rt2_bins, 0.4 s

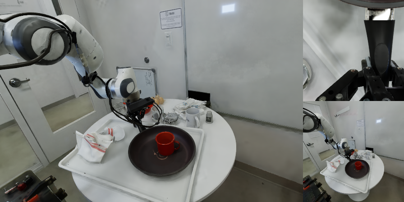R 677 47 68, 0 -1 -100, -92 39 0, 26. Camera 128 -524 584, 70 56 -43, 56 -81 -15

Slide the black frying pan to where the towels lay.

0 128 128 128 128 128 128 254
